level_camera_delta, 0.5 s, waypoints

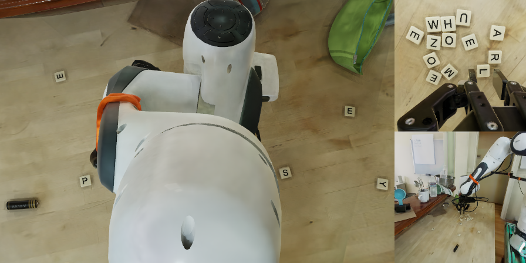R 23 850 270, -1 100 -1, -71 0 70, 28. Camera 893, 0 96 28, 100 0 0

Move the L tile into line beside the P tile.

R502523508500491499501
